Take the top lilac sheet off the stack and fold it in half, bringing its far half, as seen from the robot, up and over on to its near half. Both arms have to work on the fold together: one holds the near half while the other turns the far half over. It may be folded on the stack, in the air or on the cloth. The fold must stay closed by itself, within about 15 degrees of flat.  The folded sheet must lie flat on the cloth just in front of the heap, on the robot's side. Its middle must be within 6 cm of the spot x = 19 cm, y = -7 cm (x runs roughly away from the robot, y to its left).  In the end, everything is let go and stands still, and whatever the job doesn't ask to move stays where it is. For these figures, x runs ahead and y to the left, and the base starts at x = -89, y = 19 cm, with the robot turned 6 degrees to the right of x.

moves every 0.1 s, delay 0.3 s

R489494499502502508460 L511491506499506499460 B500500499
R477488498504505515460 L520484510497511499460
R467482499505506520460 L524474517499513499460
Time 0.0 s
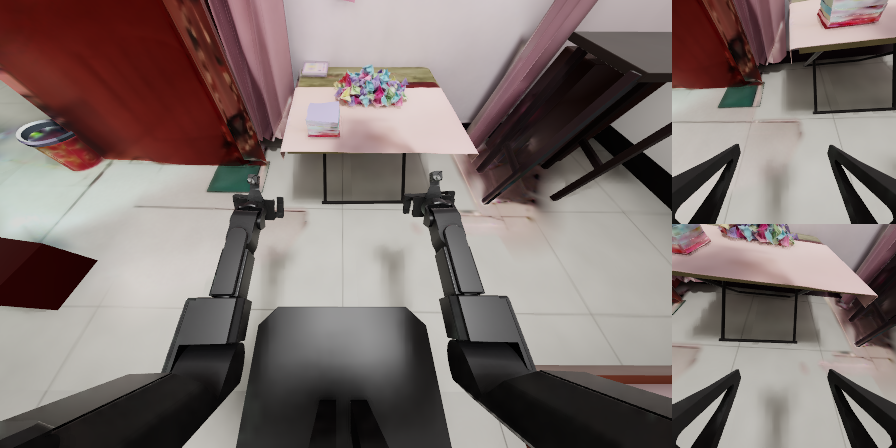C560 R574627352509551586599486498099e578607234 L440630350492554584599512502099e434606234

R463482497505505521475 L523467521501513499460
R469483496504506520491 L523470518499513500460
R472484495504506520500 L524474516498514500468
R470483496504506520500e475502496 L523473517499514500487
R470484495503506520500e480501496 L521474518499513500500
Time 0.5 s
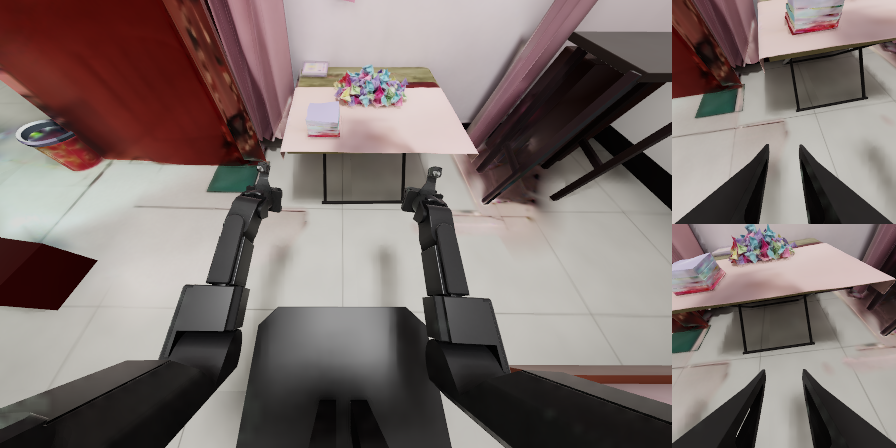C560 R562621352502547588598516489040e567609234 L453623355513560579597507479013e431604241

R467483495503503519500 L522476517498513500500
R464482496503503521500 L521479516497513501500
R466483496502504521500 L521480516497513501500
R470483495502505521500e485499499 L521480517497512501500
R473483495501505521500e492499500 L521481517496512501500
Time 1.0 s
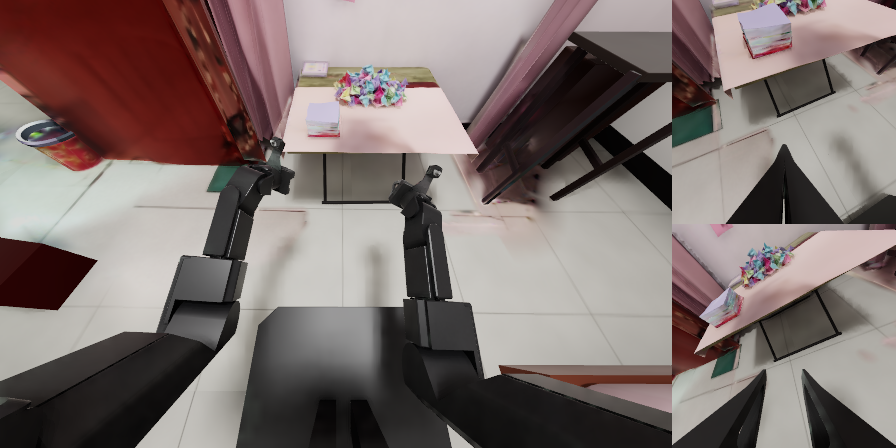C560 R547613351494542591585549483040e556609233 L467610362534562571589504454000e429599255

R469482495501501517500 L523481516496512501500
R482487497501501512500e495499500 L512489511498507501500e501487521
R478487497501502514500e492499501 L515489510498508501500
R488491498501501507500e504500502 L511496505497506500500e503491514
R495493498e509500502 L505497506e502494509
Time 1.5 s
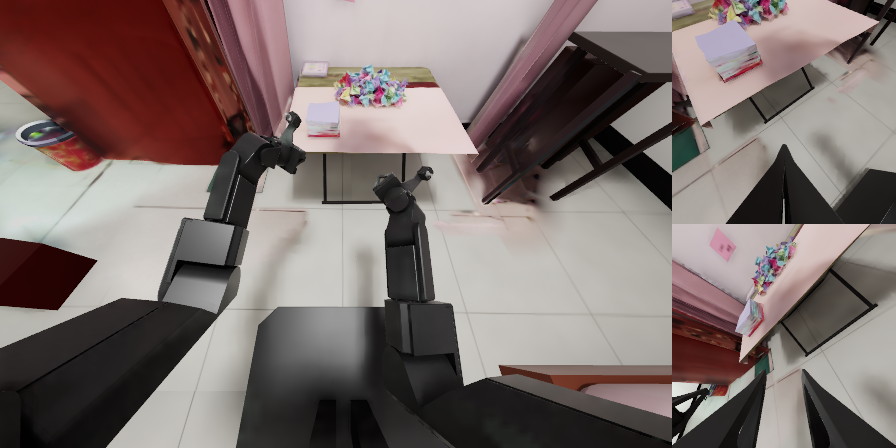C560 R534607350487538592562575478040e548609233 L477600369546565560578503437000e429592269

R486490498501500509500 L511491507499505500500
R491491499501501508500 L510494505498505501500
R485489498500502510500e498499503 L513486511499506501500
R490492498500501508500e509500505 L510492506499504500500e504491513
R485487499502498506500 L511493508498504500500
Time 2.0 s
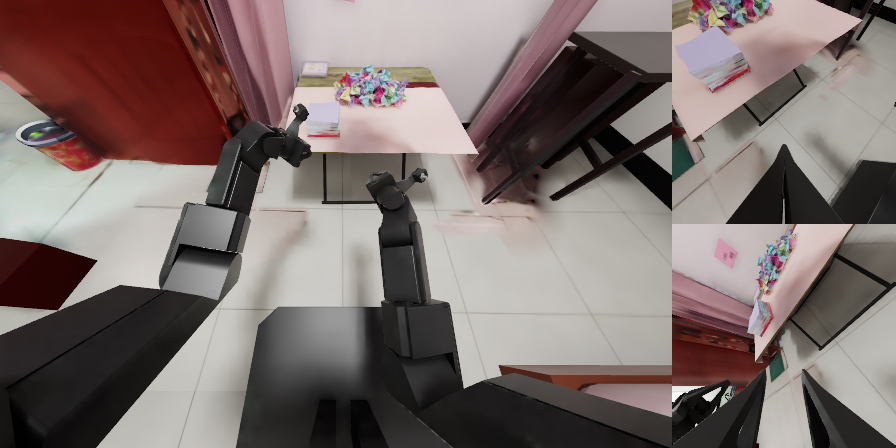C560 R529604350484536592553582478040e547609234 L482598371551568553572502430000e430588276

R490488499501501508500 L512494506497506501500
R491490500500502508500e504499505 L510492507498505501500
R488489500500501509500e507499507 L506494505
R489487501501499505500 L502501501
R492487501501500506500 L501503500
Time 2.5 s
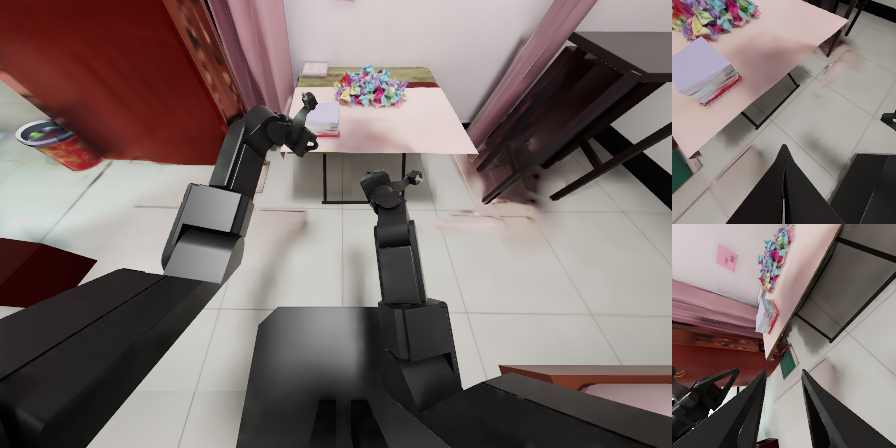C560 R524603349482535592537589473040e547609234 L488593374555569547565501424000e431584282

R492488501501500506500e507499506
R490488501501501507500e509499508
R491487501502499504500
R494489500501500504500
R495491500501500504500e510499506
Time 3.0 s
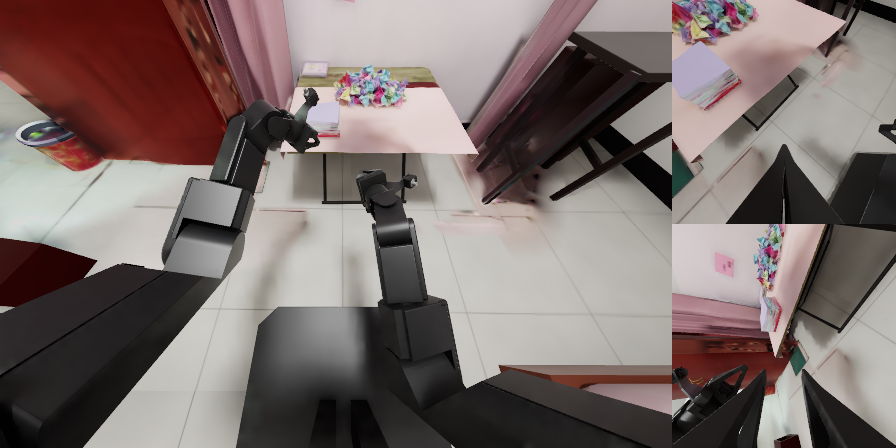C560 R519601348478533592528592473040e548609236 L488593374555570546565500424000e432582283

R496492501501500503500e511499507
R499493501
R503493502
R502494502
R502494502
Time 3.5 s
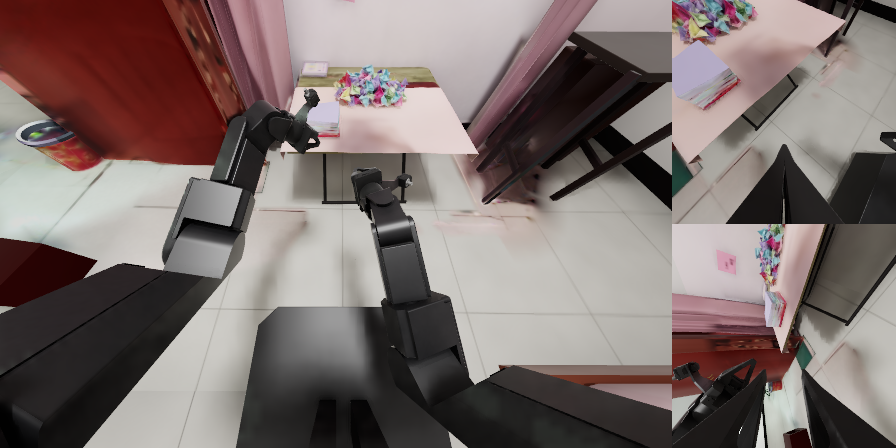C560 R516599348476532591524593473040e551609238 L488594374555570546564500423000e432582284

R502495501
R502497500
hold
hold
B505501500
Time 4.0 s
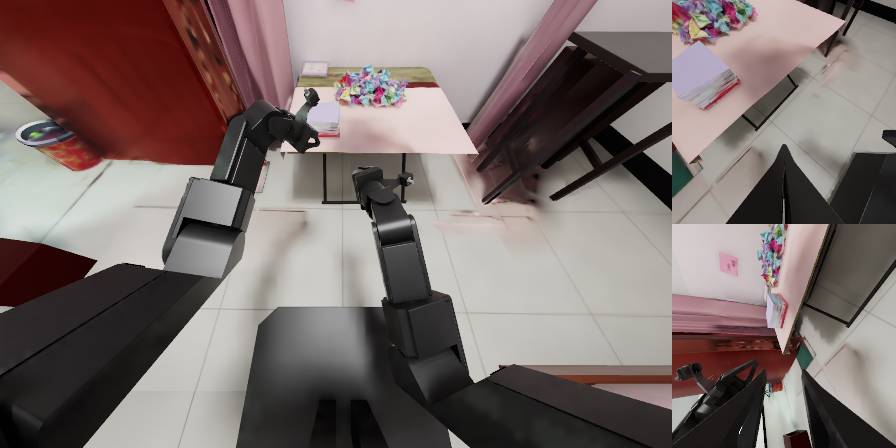C560 R517598348476532592524594474040e551608238 L488593374555570546564500423000e432582284

B510502500
B515502500
B519503500
B520503500
B521503500
B520503500
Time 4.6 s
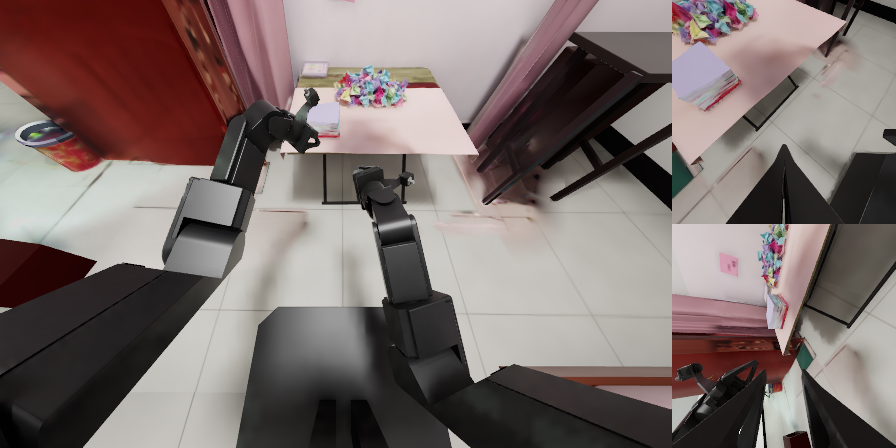C560 R519594350476532592524594474040e554605240 L490590375555570546565500424000e434578285

B520503500
B520503500
B520503500
B521504500
B521504500
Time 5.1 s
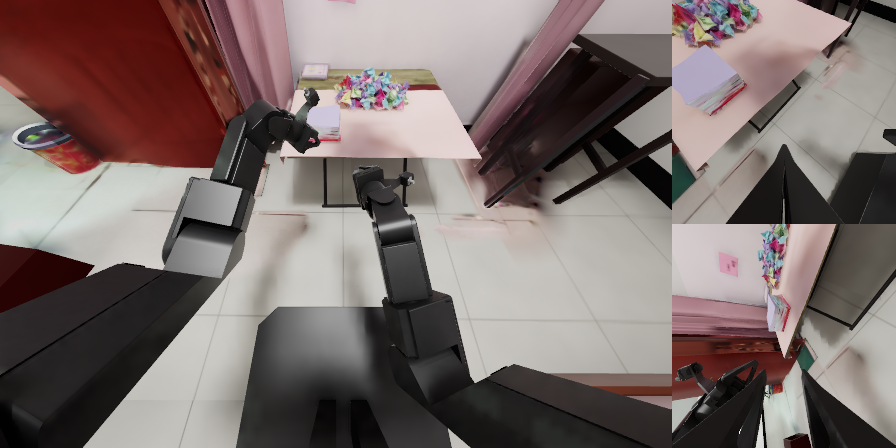C560 R518597351477532592524594474040e551607240 L489592377555570546564500423000e432581287

B521504500
B521503500
B520503500
B520503500
B520503500
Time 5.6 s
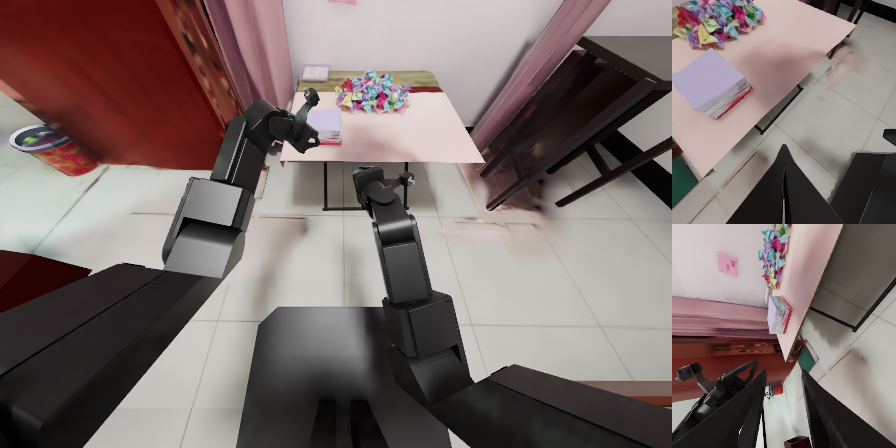C559 R517599351478532592524594474040e550610240 L488595376555570545563500423000e431583287

B520503500
B520503500
B520504500
B520504499
B521504500
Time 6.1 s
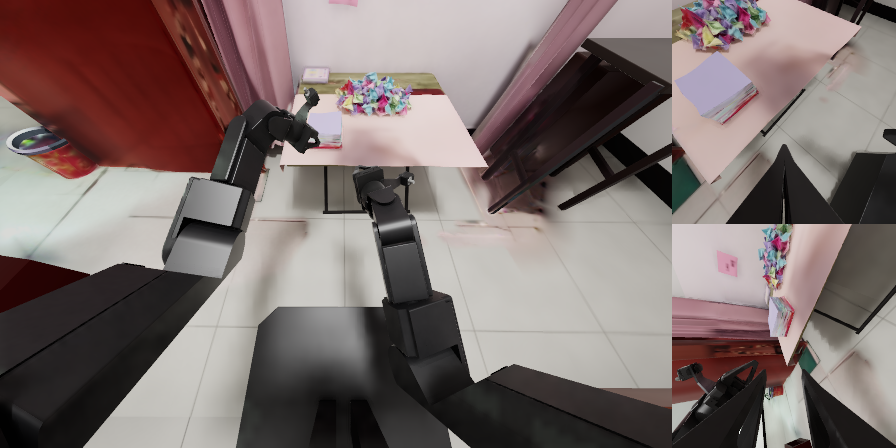C560 R515599349477532592524594474040e550609239 L486594375555570546564500423000e430583285

B521503500
B521503500
B521503500
B520503500
B520503500
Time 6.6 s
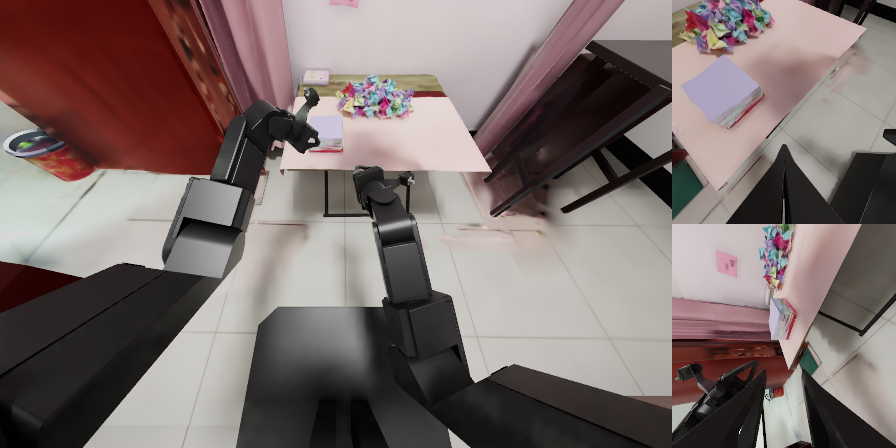C560 R522598351476532592524594474040e557609241 L493594377555570546565500424000e437583286

B520503499
B520504500
B520504500
B520504500
B520503500
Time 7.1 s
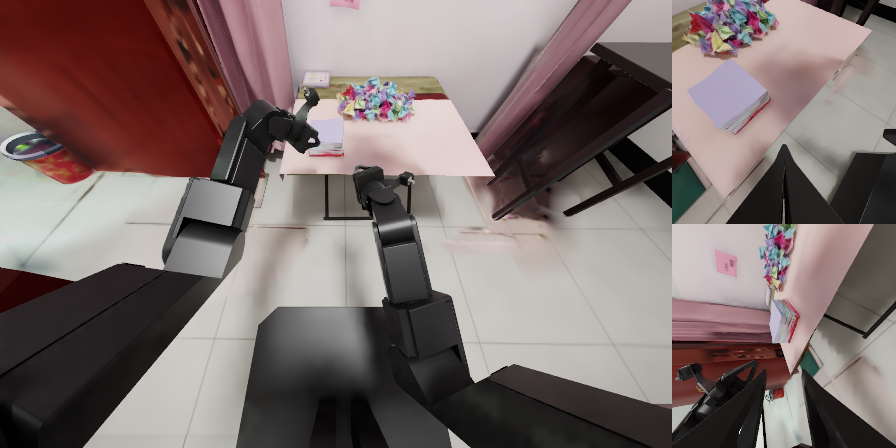C560 R514600349477532592524594474040e547610239 L485595375555570546564500423000e428584285

B521503500
B521503500
B521503500
B521504500
B520504500
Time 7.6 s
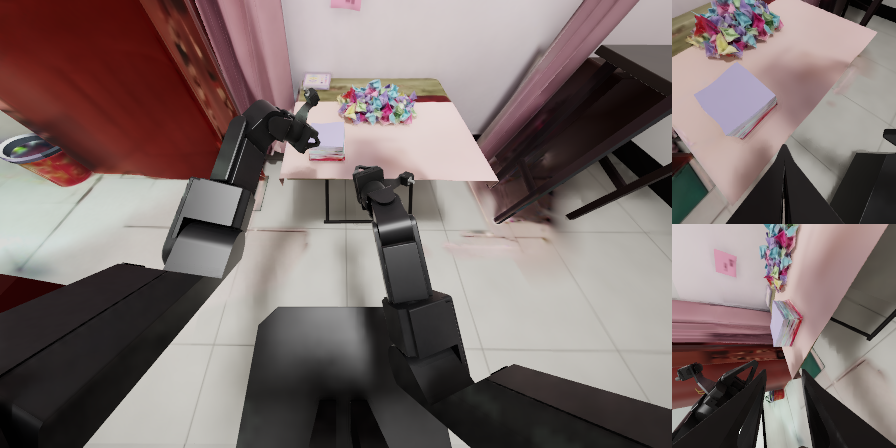C560 R516598350477532592524594474040e550609240 L487594376555570546564500423000e430582285

B520504500
B520503500
B520503500
B520503500
B520503500
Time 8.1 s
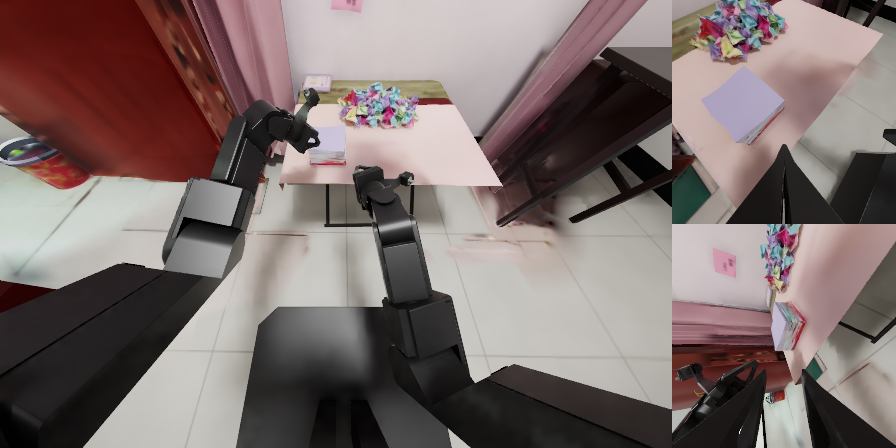C560 R520599348477532592524594474040e554610238 L491595374555570546564500423000e434583283

B520503500
B520503500
B521504500
B521504500
B521504500
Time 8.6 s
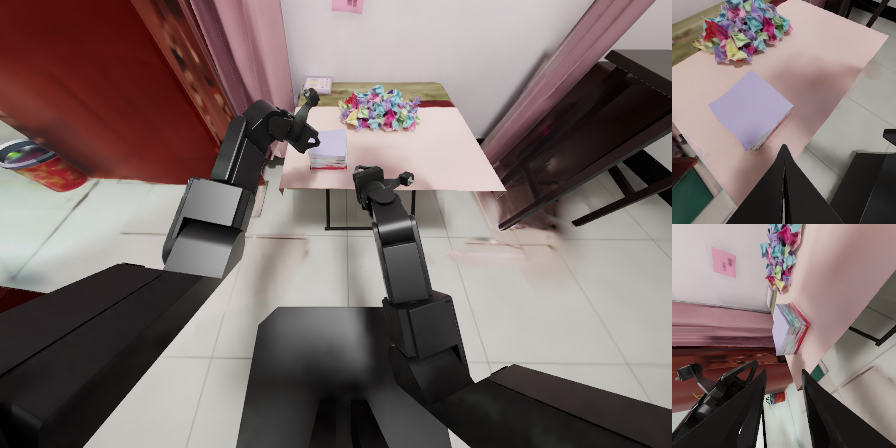C560 R514594347477532592524594474040e547604237 L485589373555570546564500423000e428578283

B521503500
B520503500
B520503500
B520503500
B520503500
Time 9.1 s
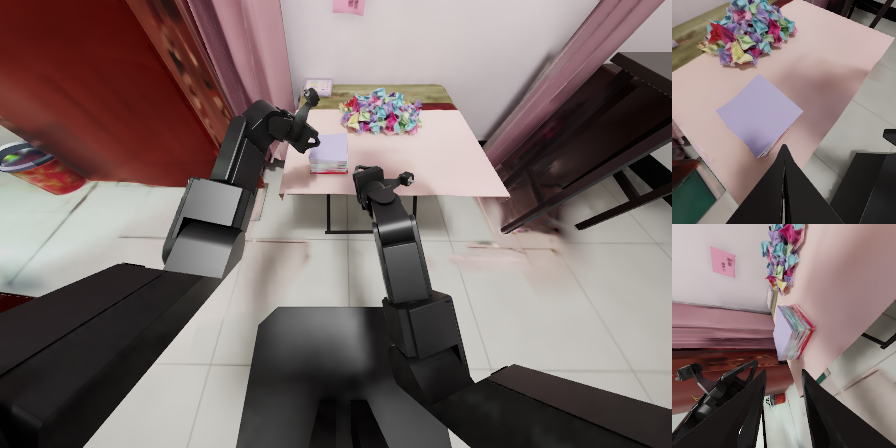C560 R519596354477532592524594474040e553606244 L490591380555570546564500423000e434580290

B520503500
B520504500
B515503500
B511502500
B506502500
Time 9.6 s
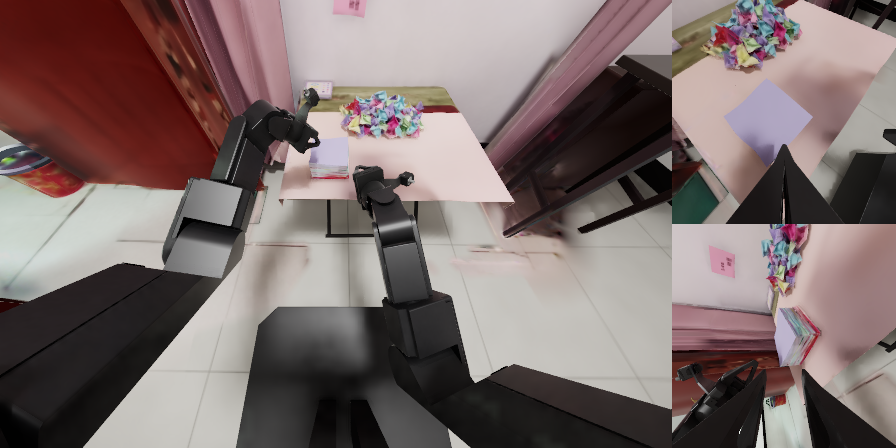C560 R515598350476532592524594474040e551608239 L486593375554570547565500424000e431582284

hold
hold
hold
hold
R492504503502502502500 L506507511
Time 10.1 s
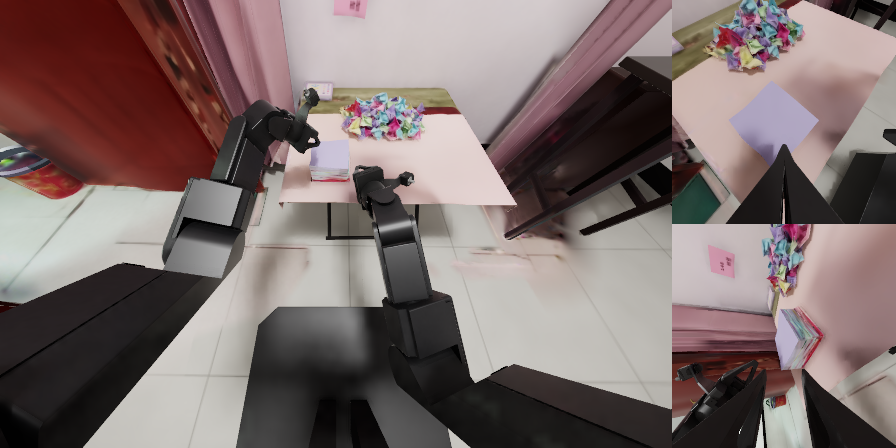C560 R515598350478532592524594474040e547609239 L487594376556570545563500423000e430581288

R485509506503504504500 L512515522500502500500
R477520505500504506500e492499500 L515521526498503502500
R472527505499505508500e491499500 L514526522497502502500
R469528506501503506500 L512531518497501502500
R469530507500504508500 L508533508496500502500
R468528505499504508500 L504528501497500501500
R475524503498503507500e500498510 L502521500
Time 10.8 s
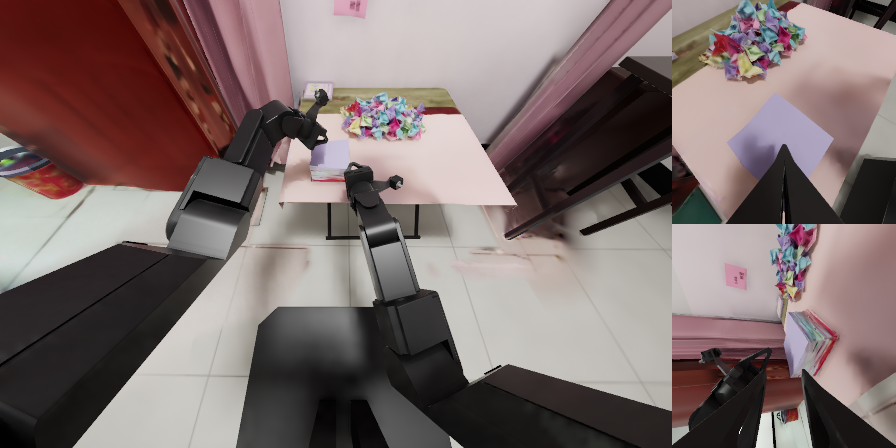C560 R510599354486520597515597482040e545608240 L493599386558568545560501420000e433575295

R482521503498502505500e511499514 L500515499
R485514505501499499500 L501509499
R489511505501501502500 L502505500
R489511503500501503500 L502505500
R488511502498501503500e510497515 L501504500
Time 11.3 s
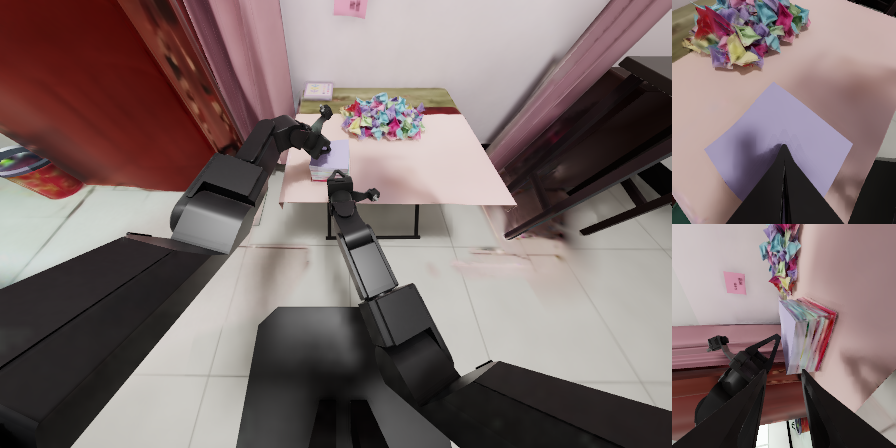C560 R500607356491516598503599484040e542608242 L494609387557570543561499420000e436572297

R486507503499501503500e513497519 L501503500
R488503504502498499500 L501503500
R498509502 L501504500
R498509500e513498510 L501506500
R498505500e513498510 L502504499
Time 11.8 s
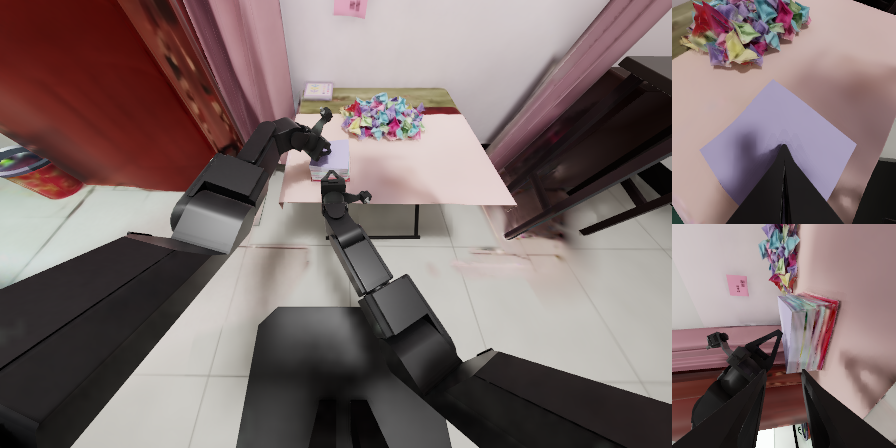C560 R495609358493512599499599488040e544607247 L495611388557570543561499420000e436572297

R499502502501498497500 L501504498
R499503501 L501504499
R500504501 L501504499
R499502500 L501504498
L501504498
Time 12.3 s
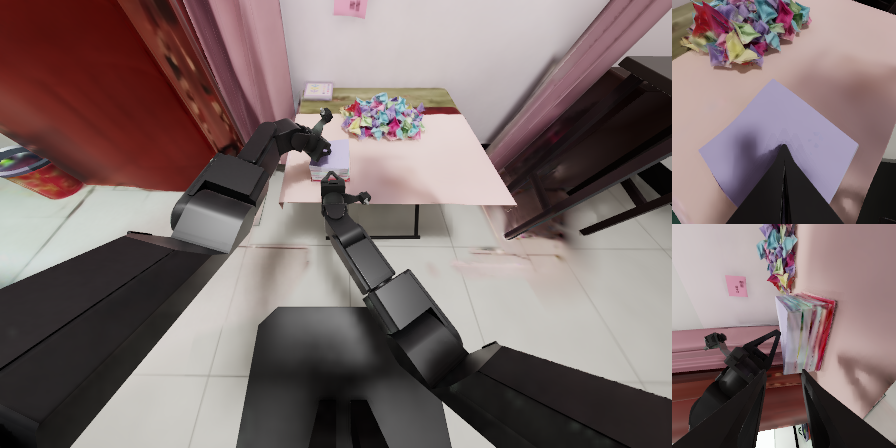C560 R495611358493514599499599486040e547606250 L495612388558569543561499420000e436572297

L501503498
L501503498
L501502499
hold
hold
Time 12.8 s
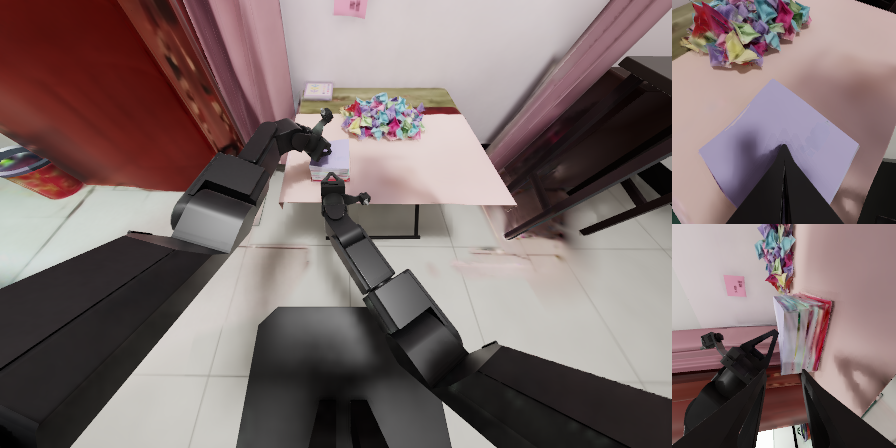C560 R495611358493514599499599486040e547606250 L495612388557570543560500420000e436572297

hold
L498501496
L497501493
L497502490
L496504489
L494503490
L490503490
L490503490
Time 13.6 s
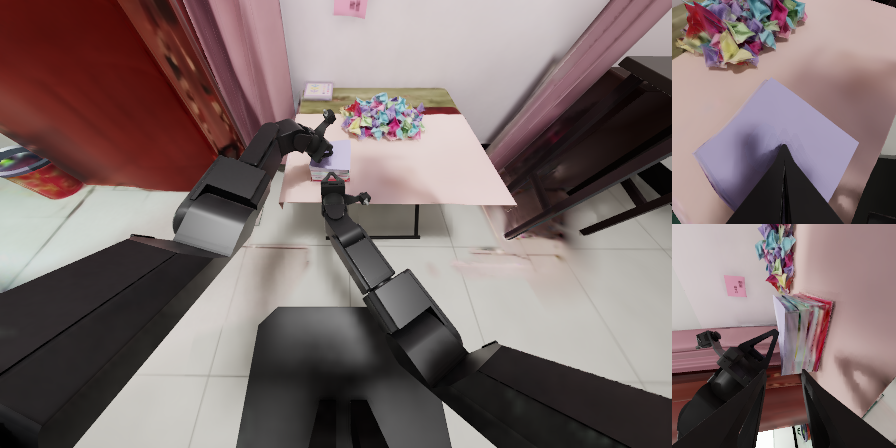C560 R495611358493514599499599486040e547606250 L496612386557571542559502419000e436574296

L490503490
L491504493
L491505493
L491505492
L491505492
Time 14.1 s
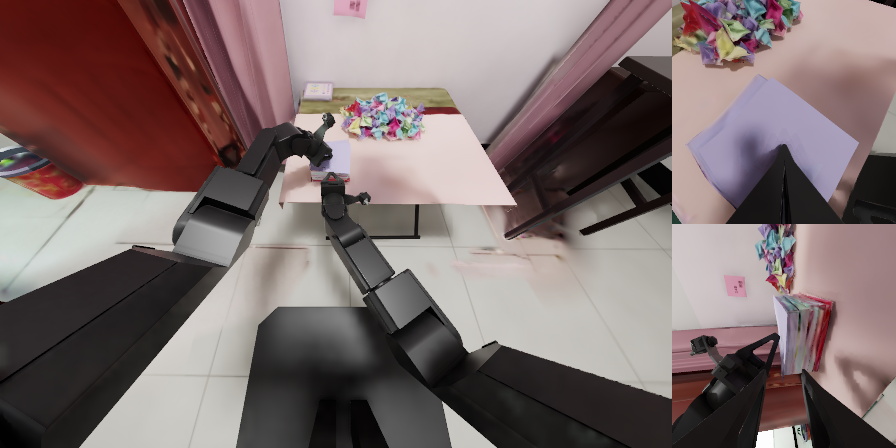C560 R495611358493514599499599486040e547606250 L496612382557570543558502419000e434578292

L491505491
L490505490
L490506492
L491506495
L492506496
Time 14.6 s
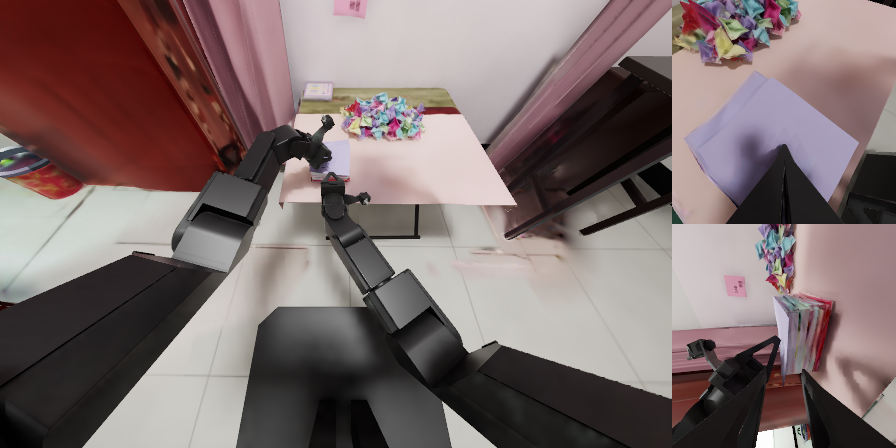C560 R495611358493514599499599486040e547606250 L495612379557570543558502419000e433580290

L492506496
L492506496
L500500500500500500500
L500500500
hold
hold
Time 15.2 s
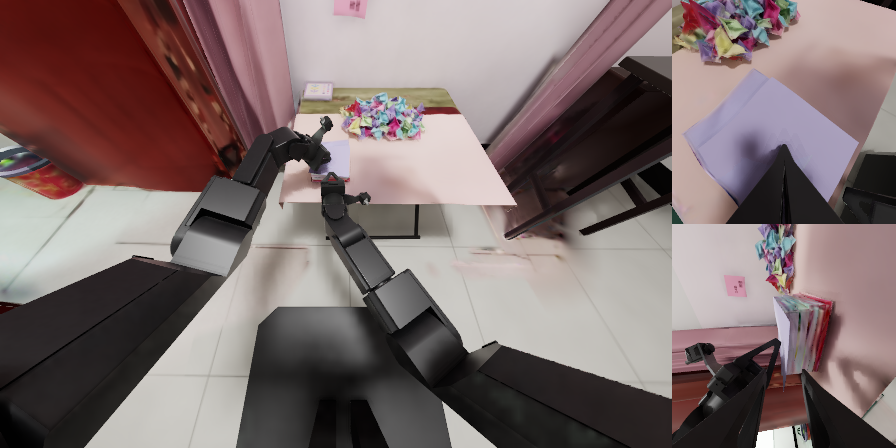C560 R495611358493514599499599486040e547606251 L494612378558569543559501419000e433581289

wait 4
R499500509 L500495500
R497500518 L500490500
R497500522499501500500 L500483501
R496501520e503490526 L501476503
R495501515499501503488e505490524 L498474505503500497500
R494498514501498499488 L497472507504500495500
R501502508499500499480 L487475509505501495500
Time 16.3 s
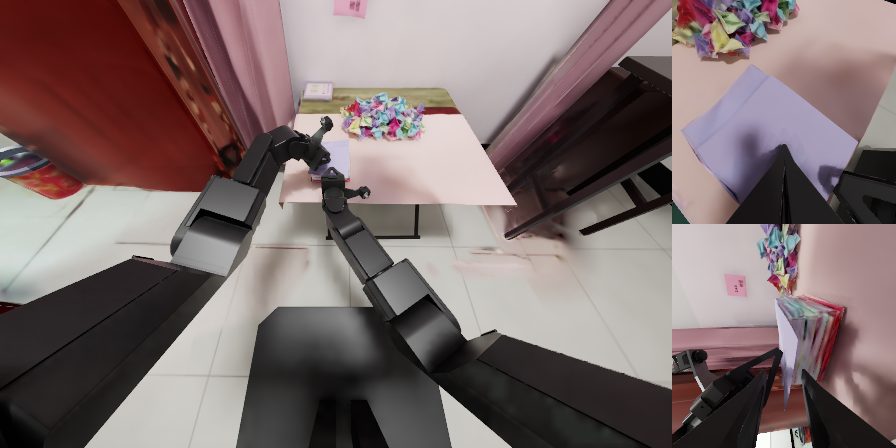C560 R496612365496515599498599485040e548604257 L494611377556573540558500419000e432581289

R501501503498500500487 L480475512506502494500
R500496500499500501488e508496508 L472475516507502493500
R500493500500501501495e510495510 L470479517506502493500
R500489502 L476485513504501494500
R497491501 L480487512503500495500
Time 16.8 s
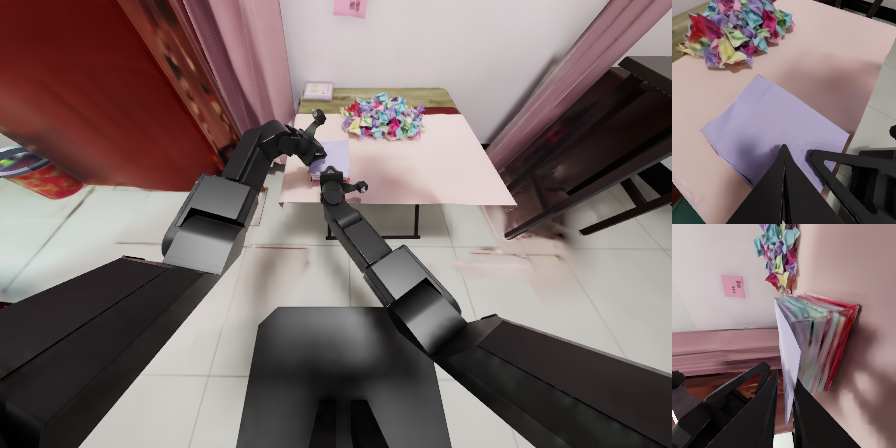C560 R494612369495515599499599485012e549601263 L490605378563566541555500417000e429580289

R496493499 L486487510504501495500
R497494499e506496506 L485486511504501496500
R497494499e508496508 L485488510503500498500
R498492501 L488489509503500498500
R499495501 L491490507503501498500
